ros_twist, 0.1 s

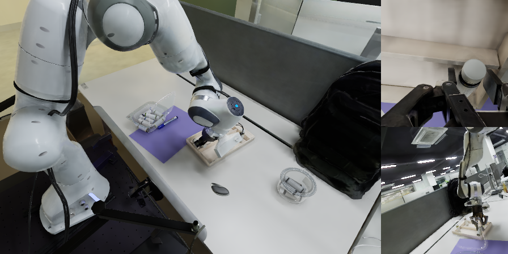R 487 -77 35, 0 42 -91, -100 -2 0, 33. Camera 43 -510 753, 47 54 -70, 75 -66 0

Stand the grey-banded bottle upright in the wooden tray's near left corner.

twist: {linear: {x: 0.006, y: 0.008, z: -0.010}, angular: {x: 0.04, y: 0.06, z: 0.00}}
gripper: {position: 0.000}
